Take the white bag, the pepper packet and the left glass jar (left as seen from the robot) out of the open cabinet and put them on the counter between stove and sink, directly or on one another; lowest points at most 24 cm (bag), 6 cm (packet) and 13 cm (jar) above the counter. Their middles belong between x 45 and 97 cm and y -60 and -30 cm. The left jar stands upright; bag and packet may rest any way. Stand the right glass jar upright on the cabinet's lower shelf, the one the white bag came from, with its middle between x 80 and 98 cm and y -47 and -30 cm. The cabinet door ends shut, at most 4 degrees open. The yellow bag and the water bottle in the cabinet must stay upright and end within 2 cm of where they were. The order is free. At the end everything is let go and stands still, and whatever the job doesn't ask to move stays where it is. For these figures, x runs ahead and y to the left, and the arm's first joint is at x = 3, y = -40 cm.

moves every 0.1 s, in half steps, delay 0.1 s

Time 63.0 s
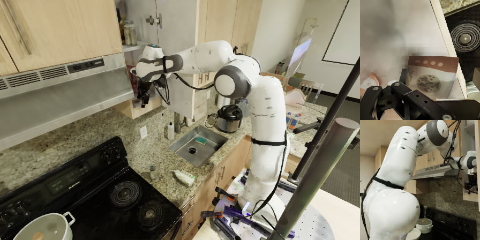C533 R438624484468594507541520411087e550550403

R486518522506500499500
R486516522506500499500
R486516522506500499500
R486514522506500499500
R486512522508500499500
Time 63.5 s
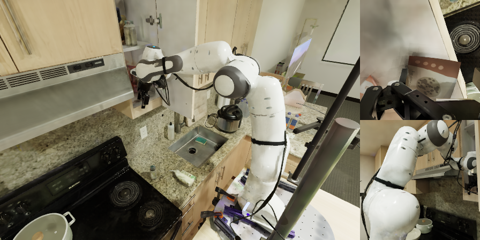C533 R438625484468595506541520411087e550550403

R489510519508500499500
R492508515508500499500
R495506509508500499500
R497504506508500499500
R502500502506500499488
R507496497506500499488
R509492497506500499478
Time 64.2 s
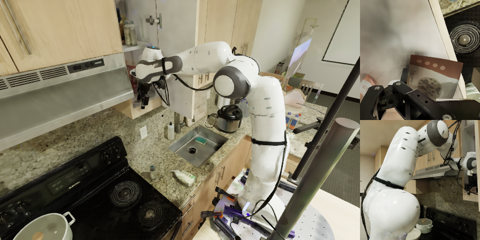C533 R438625484468595506542520411075e550550403

R509492497506500499488
R508494501506500499460
R506496503506500499460
R503500505506502499460
R503504507506502499460
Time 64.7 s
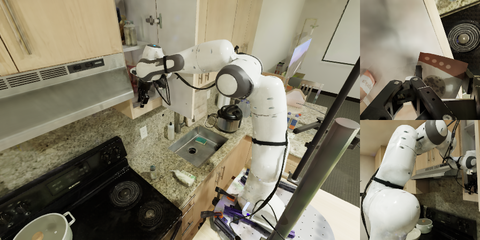C533 R439623482467594507541521411043e552549401

R503512509507500497460
R501518508505500497466
R501518504505500495476
R502514502503500494480
R504502499503500494481
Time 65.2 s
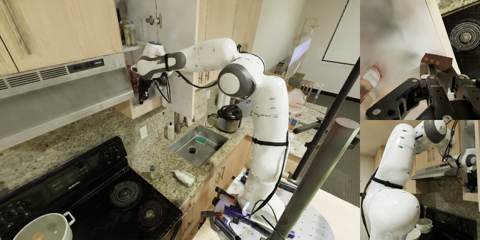C533 R439619483466594508540522411018e553548400

R507492497503498494482
R505494497503498494484
R505500497503498494487
R502508498501498494490
R502510502503500494491
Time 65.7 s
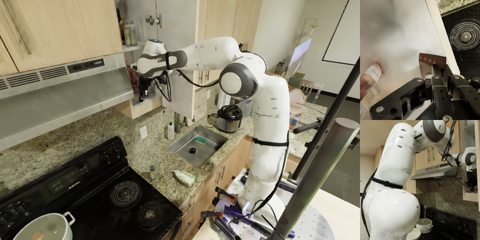C533 R440617482466594508541523411009e554547400

R502510502503500494492
R501510504503500494492
R501510504
R501508504
R501508504
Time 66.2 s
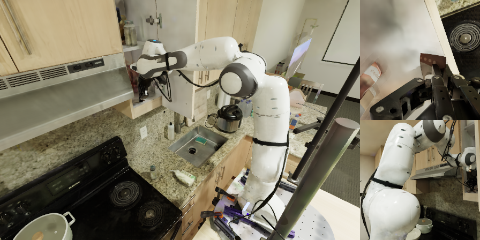C533 R440617482467594509541523412008e554547400

R501508504
R502508502
R500508502
R510492500
R519478495
R549470473506506489492
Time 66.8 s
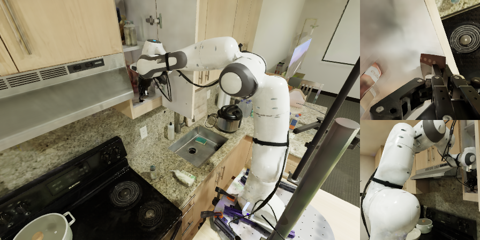C533 R440617482468594510541523412008e554547399

R574464453513512482492
R594484430518518478492
R603506409518522478492
R588564414510524487492
R568616428500524498492
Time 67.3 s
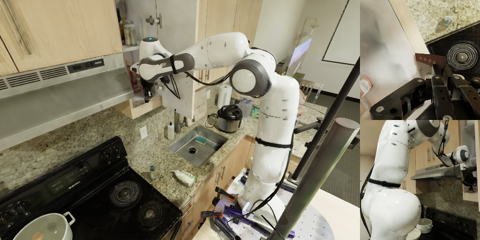C533 R451615475483596521536526410008e560543394

R549668443493524505492
R529690458492524513493
R513684470493524517493
R502674474493526521493
R497668479493528521493
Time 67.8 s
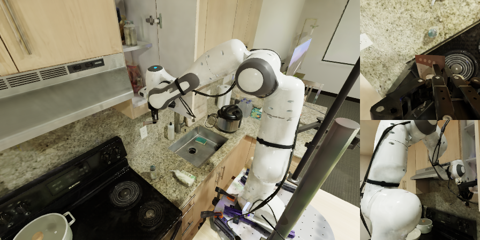C533 R461651465488597519521521404007e560543393

R495666481493528521493
R497666483495528521493
R498668488495530521493
R502668490497530520493
R503670494499532518493
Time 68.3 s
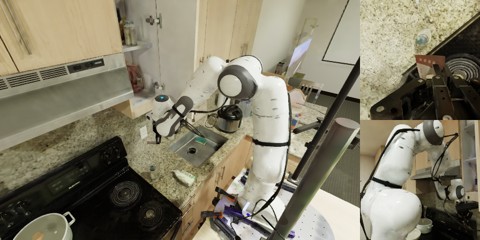C533 R464686460485597517504518402007e547551399

R506670499503532517493
R510670504508532513493
R513670508510532512493
R514670512513532510493
R513670518515532510493
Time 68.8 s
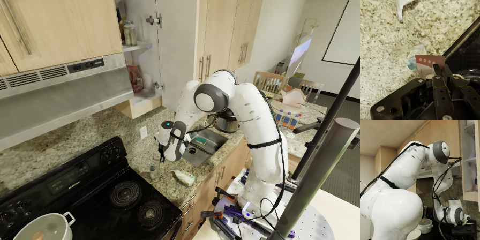C533 R470718455485597520487518402007e531566404

R510670526517532511493
R508670530519532509493
R505668531521530509493
R501650533519526509493
R495632532519522511493
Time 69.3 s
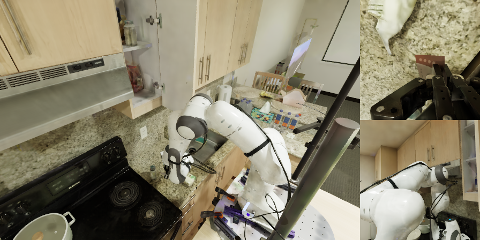C533 R479751453491596527469523408007e514593402

R487604534517516511493
R482582538517512511493
R476560539515508510493
R472546538512506512493
R472534534510504512493
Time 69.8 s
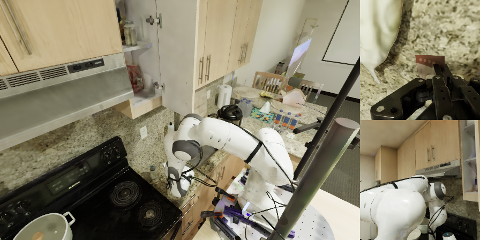C533 R482774453493595531462526411006e509616398

R472524534510504512493
R475516533511504510493
R475510533509504509493
R477506531509502509493
R477504529509502509493
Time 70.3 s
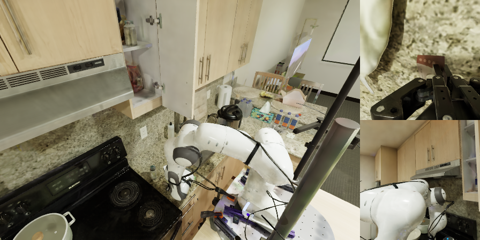C533 R481779453493595532461527412006e509622398

R480504527509502509493
R480506527509502509493
R480508527509502509493
R480510527509502509493
R480510527509502509493
R480510527509502509493
R480510527509502509494
R480510527509502509494
R480510527509500507494
R480510527509500507493
R480510527509500507494
R480510527507502509494
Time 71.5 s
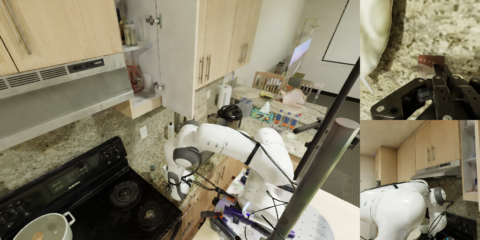C533 R481780454492594532461527412006e509623397

R480510525507502509494
R480510525507502509494
R487506518507502509519
R493504509507502509519
R493504509507502509540
R490500513507502509540
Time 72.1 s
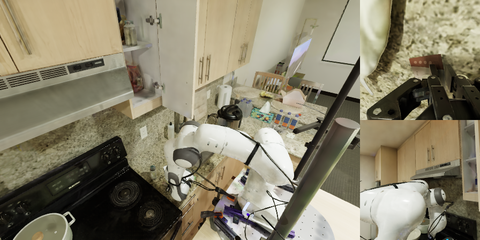C533 R482781453493594532461527412026e509624397

R483492518507502509540
R479486519509502509540
R477484521509502509537
R479484519507502509527
R485488518507502507518
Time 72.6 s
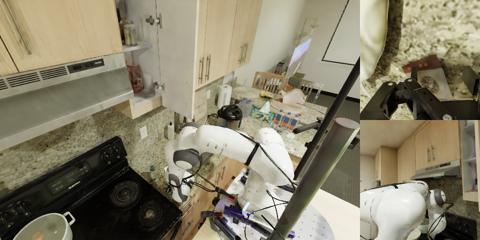C533 R481781453491594533460527413074e509625397

R492492513505500505508
R496496510
R501498504
R502500502
hold
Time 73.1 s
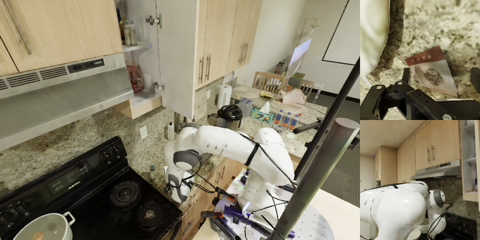C533 R480780455489593536458528414082e509626396

hold
hold
hold
R502478498498500500495
R505458497498500500495
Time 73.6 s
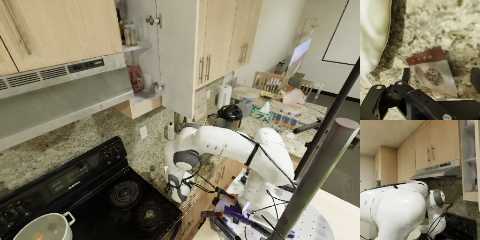C533 R480780455489593536459529413081e509624396

R513416494
R522378489
R556352490493508495500
R586340491489514494500
R630340496483520491491
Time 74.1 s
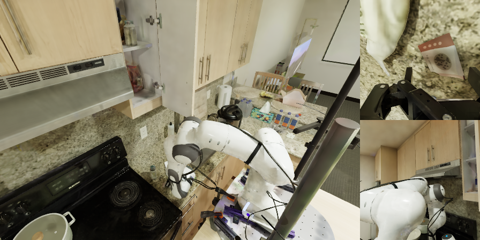C533 R482765458488592538457530415077e510612398

R662344501479524493491
R680346504477526492488
R682346504475528494495
R678346499474528496491
R673346494472528498495
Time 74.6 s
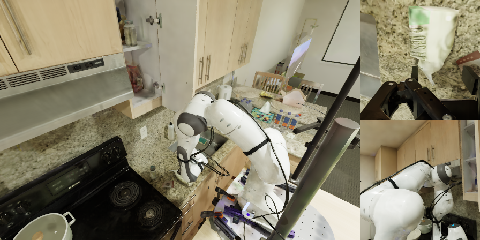C533 R512742465499595533443526422062e522585408

R663338495474524498490
R652330497476520500494
R625312503479512505488
R600300505482504509493
R563288512485492516488
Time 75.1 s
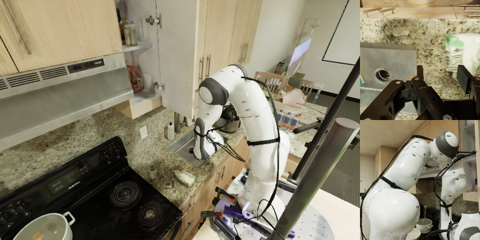C533 R539715474504597524433520428044e548558411

R538280516491484519494
R517276521495476521489
R505276523499472522494
R497280522500470524487
R494284525502470525492
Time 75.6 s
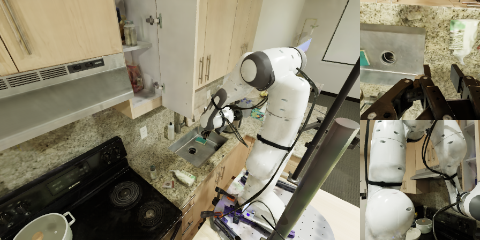C533 R542678484490597522440511421032e579539394

R495288534503470523487
R498292538503470523494
R499296542503470521489
R497298544503470521494
R490298541503470523488
